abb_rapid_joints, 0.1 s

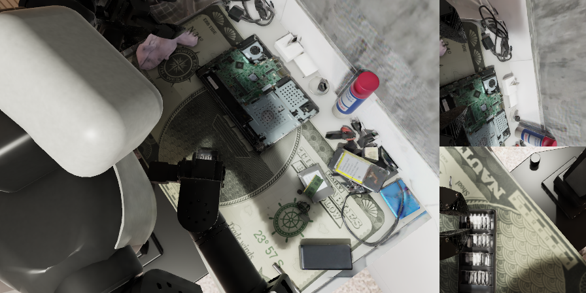R joints -34 -39 89 -130 62 38 92, 195 -65 35, 0 0 -100, 62 79 0, 19. L joints 19 10 28 -154 -13 74 -55, 379 335 227, 79 -22 -58, -27 -96 1, 92. Camera 148 -201 964, 15 23 -96, 84 -54 0
T_ROB_R: MoveAbsJ [-33.6,-39.1,89.2,-130.5,61.6,38.1,92.0], vmax, fine, tool0;
T_ROB_R: g_MoveTo 18.6;
T_ROB_L: MoveAbsJ [19.2,9.6,28.4,-153.7,-13.2,74.1,-54.6], vmax, fine, tool0;
T_ROB_L: g_MoveTo 92.4;

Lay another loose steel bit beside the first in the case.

T_ROB_R: MoveAbsJ [-35.1,-39.0,91.1,-130.5,60.5,39.8,91.0], vmax, fine, tool0;
T_ROB_R: g_MoveTo 14.3;
